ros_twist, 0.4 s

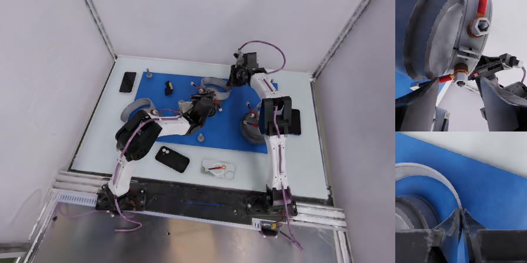R 602 -156 60, 58 43 -69, 28 -90 -33, 5. L 466 -62 107, 91 -12 -40, 41 11 90, 57. Camera -149 -25 937, 47 3 -88, 3 -100 -1

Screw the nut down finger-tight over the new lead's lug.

right_twist: {linear: {x: 0.001, y: -0.005, z: 0.000}, angular: {x: 0.00, y: 0.00, z: 0.00}}
right_gripper: {position: 0.000}
left_twist: {linear: {x: 0.003, y: -0.001, z: 0.003}, angular: {x: 0.57, y: -0.10, z: -0.28}}
left_gripper: {position: 0.058}
